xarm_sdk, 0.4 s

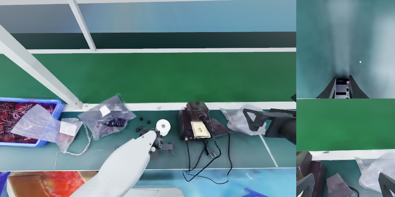R 470 -360 257, 83 -1 -56, -2 -100 -1, 89. L 389 14 15, 0 0 -100, -100 7 0, 17. Camera 305 23 605, 54 0 -84, -1 -100 0
right.set_servo_cartesian([470.1, -359.6, 256.7, -179.2, -55.7, -1.9])
right.set_gripper_position(838)
left.set_servo_cartesian([389.0, 14.3, 14.6, -179.8, 0.1, -93.9])
left.set_gripper_position(163)

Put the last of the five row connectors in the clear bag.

right.set_gripper_position(849)
left.set_servo_cartesian([389.1, 15.4, 28.3, -179.9, 0.1, -93.5])
left.set_gripper_position(0)
